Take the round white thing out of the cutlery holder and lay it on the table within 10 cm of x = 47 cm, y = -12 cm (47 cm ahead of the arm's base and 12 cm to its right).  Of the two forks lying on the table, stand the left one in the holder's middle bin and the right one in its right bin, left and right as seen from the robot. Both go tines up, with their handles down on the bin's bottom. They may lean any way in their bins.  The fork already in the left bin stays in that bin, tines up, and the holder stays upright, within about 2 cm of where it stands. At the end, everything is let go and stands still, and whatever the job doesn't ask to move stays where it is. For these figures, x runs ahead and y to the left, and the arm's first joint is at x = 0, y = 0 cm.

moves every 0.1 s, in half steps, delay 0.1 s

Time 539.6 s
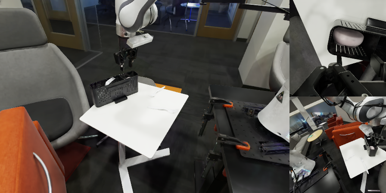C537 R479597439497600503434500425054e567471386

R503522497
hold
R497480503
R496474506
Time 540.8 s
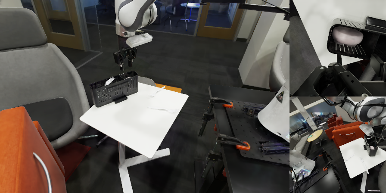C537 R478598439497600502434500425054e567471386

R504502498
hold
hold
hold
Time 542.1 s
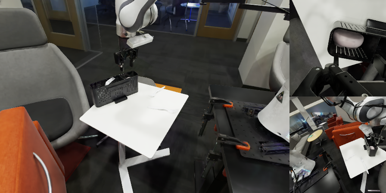C537 R479599438498600502433500426063e568471386

R510504494498518496500
R508502494498514496500
R507500497499510498500
R506500498499508498500
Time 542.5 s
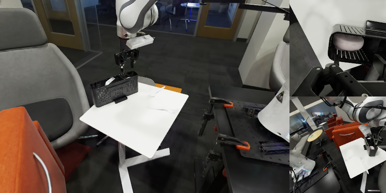C537 R480600437499600501429500429062e568470386

R504498498499506498500
R502498499499506498500
hold
hold
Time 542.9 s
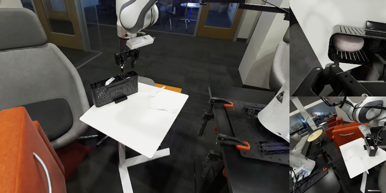C537 R481600437499600501428500430062e568470386

R501500497
R498502496
R497506497
R497512499
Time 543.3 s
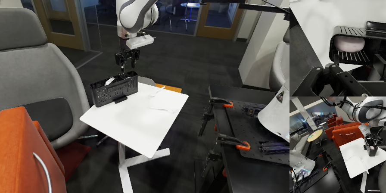C537 R481600437500600501427501431062e568470386

R498522501
R499532503
R497542503
R495548504
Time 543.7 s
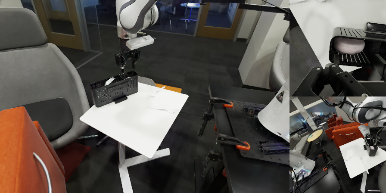C537 R482601436501600500427501431062e567470386

R491554504
R486554508
R482544510502500506500
R478540514502500506500
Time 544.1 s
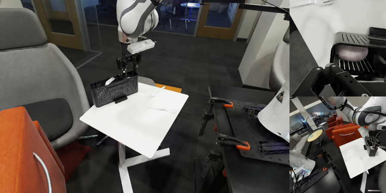C537 R484606435503600499427502432062e566472386

R476538516503500507500
R475532517503500507500
R475534517503498507500
R476536516502498506500
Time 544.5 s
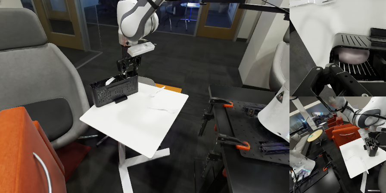C537 R484608435503600499427501432062e565474387

R478536516502498506500
R478536516502498506500
R476534516502498506500
R476530516503498507500
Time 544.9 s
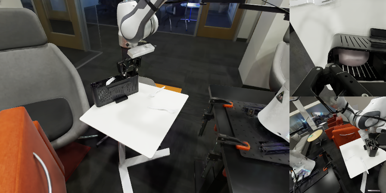C537 R484610435503600499427501432062e565475387

R476528516503498507500
R476526516503498507500
R476524516502498506500
R476522516502498506500
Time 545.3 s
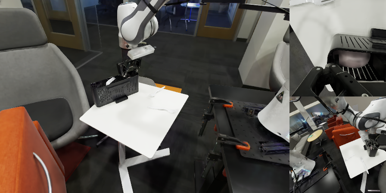C537 R484612435503600499427501432062e564476388

R476520516502498506500
R478520516502498506500
R478518516502498506500
R481518512502498506500
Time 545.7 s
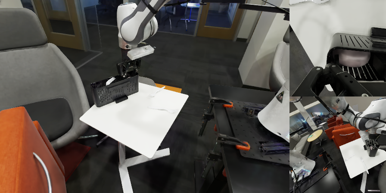C537 R483612436502600499427501432062e564477388

R487514510
R492508506
R494502502
hold
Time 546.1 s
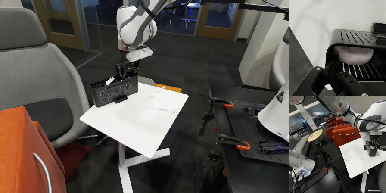C537 R481615437500600500427500432062e563479389

R500496500
R502496499
R503496497
R503498497
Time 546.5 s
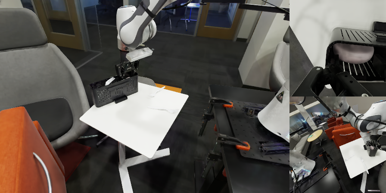C537 R480615438500600500427500431062e563480389

R503498497
R503498497
R503498497
R503498497
R503498497
R503498497
R507500495
R510502492
R510504492
R508506494
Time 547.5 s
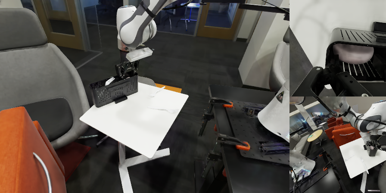C537 R481615437500600500428500431062e563480389

R507506495
R506508498
R506508498
R504510500
R504508500
R503508501
R503508501
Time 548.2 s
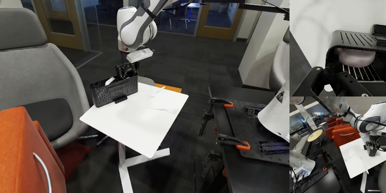C537 R481616436500600500428500431062e563480389

R503508501
R503508501
R503506501
R503506501
R504506500
R504506500
R504506500
R504506500
R504506498
R504506498
R504506500502502499490
R504504500502502499490
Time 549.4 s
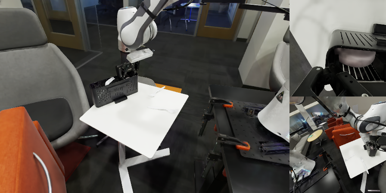C537 R481616437500600500428500431061e563480389

R504504498502502499492
R504504498502502499492
R504500500502502499492
R504498500
R504494498
R504490498
R504486500
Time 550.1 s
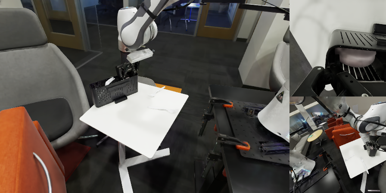C537 R481616437499600500428500431060e563479389

R504482500
R504482498
R504482498
R504482498
R504482500
R504482500
R504482500
R504484498
R504488498
R502494499499500498495
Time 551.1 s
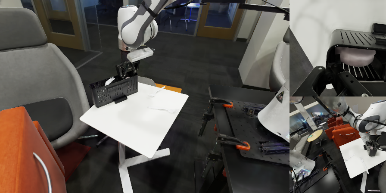C537 R481614437499600501427500431057e564478388

hold
hold
hold
hold
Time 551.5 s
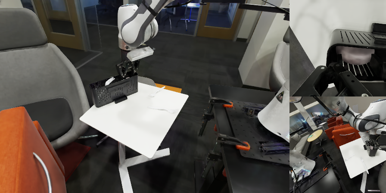C537 R481613436499600501427500431052e564477388

hold
hold
hold
R497500503
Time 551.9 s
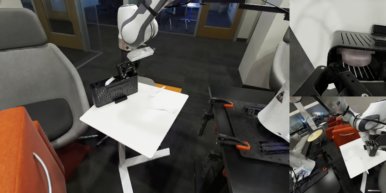C537 R482613436500600501427500431052e564477388

R497500503
R497500503
R498496501500500500511
R501492497500498500511
R501490497500516500508
R501486497500532500500
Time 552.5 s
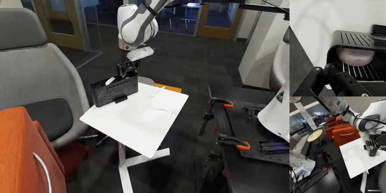C537 R482613436500600501427501432063e564477388

R501490497500548500500
R500494494498554501500
R500502494498542501500
R501508493498526501500
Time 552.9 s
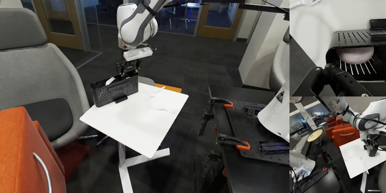C537 R482613437501600502415502447063e563477386

R500514494496516502500
R500518494496510502500
R500522494496508502500
R500522494497506503500
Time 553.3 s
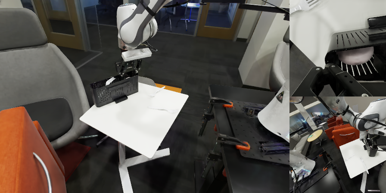C537 R482613437501600502412502453063e563477386

R498522494
R497520497
R495520498
R493520499
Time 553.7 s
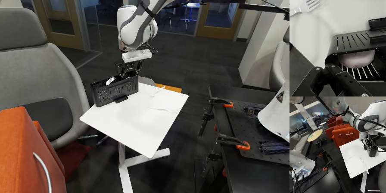C537 R483614436502600501412502453063e562478386

R493518499
R491516499500504504500
R491514499500504504500
R491514499500504504500
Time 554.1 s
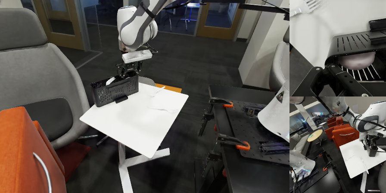C537 R483615436502600501411502454063e562478386

R491514499500504504500
R489512500
R490510502
R492508501
R496508500
